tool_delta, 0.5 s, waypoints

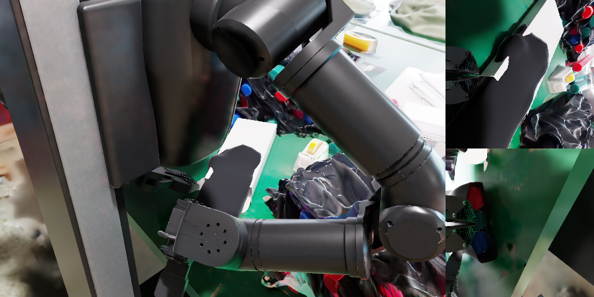R -42 681 674, 7 72 69, -95 -17 27, 0. L -70 692 841, 77 55 33, 40 -1 -92, 1. Camera 716, 0 57 82, 100 0 0

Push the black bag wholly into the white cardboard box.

R483498507500500500500 L500500500500500500499
